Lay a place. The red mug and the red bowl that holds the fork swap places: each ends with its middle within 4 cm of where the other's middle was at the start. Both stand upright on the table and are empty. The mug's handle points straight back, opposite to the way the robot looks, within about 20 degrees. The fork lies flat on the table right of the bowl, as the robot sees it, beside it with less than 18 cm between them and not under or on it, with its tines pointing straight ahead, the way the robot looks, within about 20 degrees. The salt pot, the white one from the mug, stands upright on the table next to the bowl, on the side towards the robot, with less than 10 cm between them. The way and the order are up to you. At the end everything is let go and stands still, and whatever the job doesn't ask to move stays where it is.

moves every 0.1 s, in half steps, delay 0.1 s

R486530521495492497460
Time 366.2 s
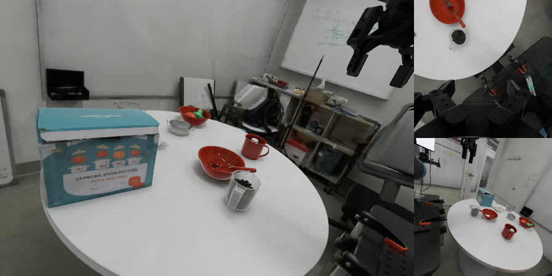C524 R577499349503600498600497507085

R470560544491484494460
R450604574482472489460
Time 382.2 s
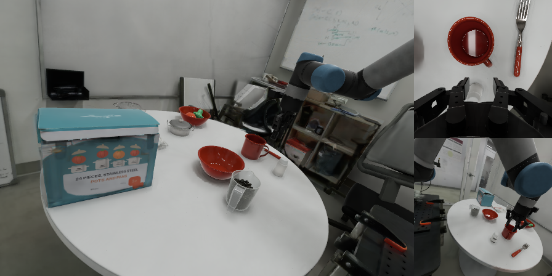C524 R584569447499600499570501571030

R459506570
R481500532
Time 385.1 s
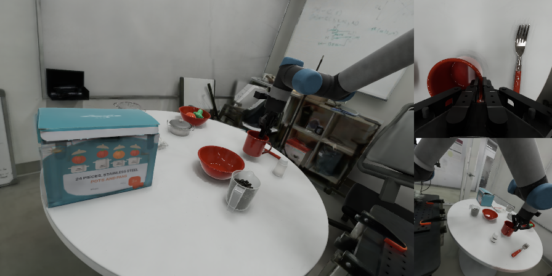C524 R578572449499600499570502571004

R498506303
R520502329
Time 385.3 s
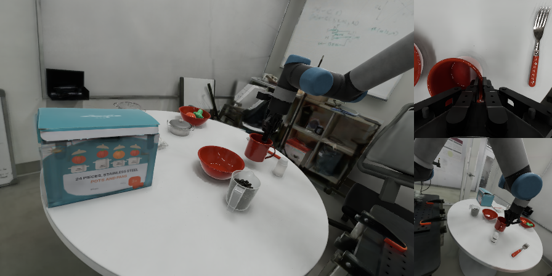C524 R577573429499600498570502571004

R547506359
R558512375
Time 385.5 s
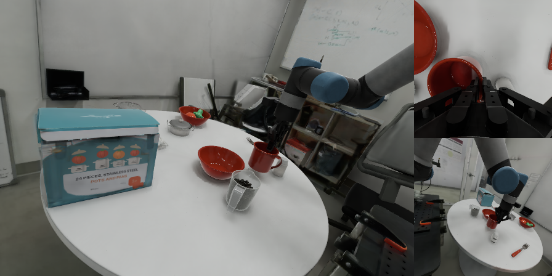C524 R579573419499600498570502571004

R542524426
R521532468
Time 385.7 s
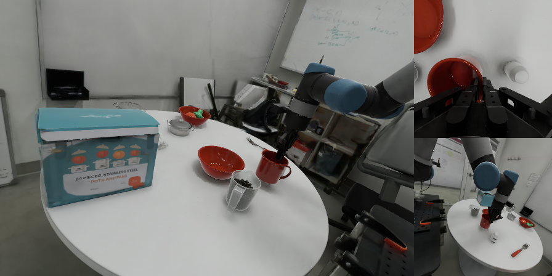C524 R585575406499600498570502571004

R501532504
R498526508
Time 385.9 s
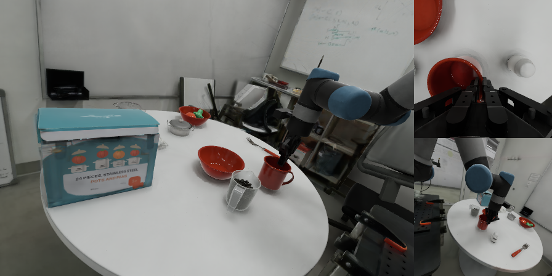C524 R585578406498600499570502571004

R497514510
R498508508
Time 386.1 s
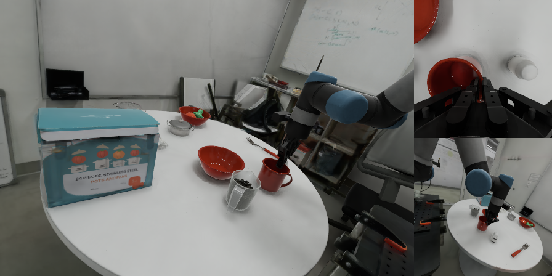C524 R585580407499600499570502571004

R499502504
hold
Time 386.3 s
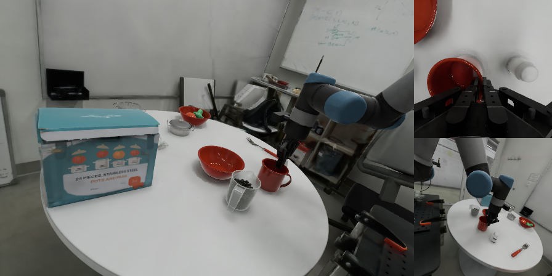C524 R585581407499600499570502571004

hold
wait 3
R500498500500500500525
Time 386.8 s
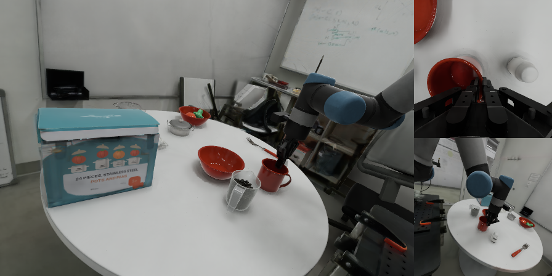C524 R585581408498600499570502571004

R500496500500500500525
R500456500500500500525
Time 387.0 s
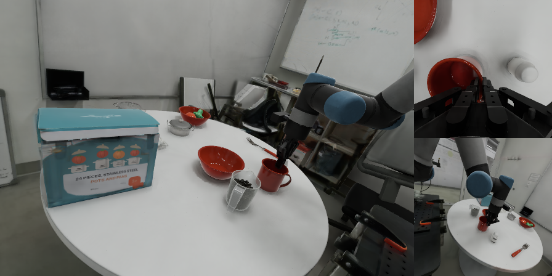C524 R585581408499600499570502571010

R501418502500500500514
R448428524489500512500
